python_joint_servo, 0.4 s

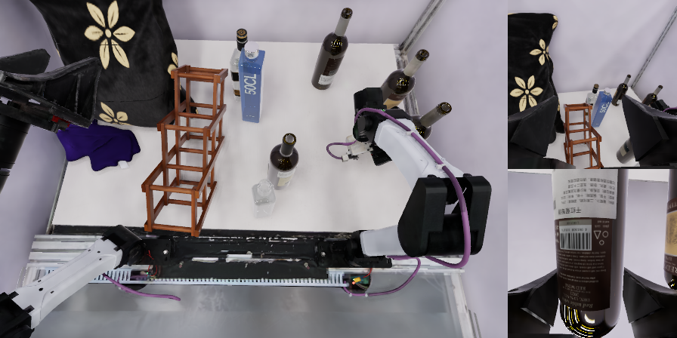R joints 2 89 56 -44 49 -104, 306 -441 158, 19 -74 -65, 98 21 4, 74. L joints -33 47 89 -31 -16 -9, 208 219 547, 94 -29 19, -33 -92 21, 84. Camera -32 -23 830, 33 0 -94, 1 -100 0
right.servo_j([0.036, 1.553, 0.983, -0.767, 0.847, -1.821])
right.gripper.move(0.074)
left.servo_j([-0.573, 0.814, 1.554, -0.539, -0.272, -0.163])
left.gripper.move(0.084)

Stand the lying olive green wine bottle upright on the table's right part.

right.servo_j([0.033, 1.592, 0.945, -0.711, 0.825, -1.821])
right.gripper.move(0.084)
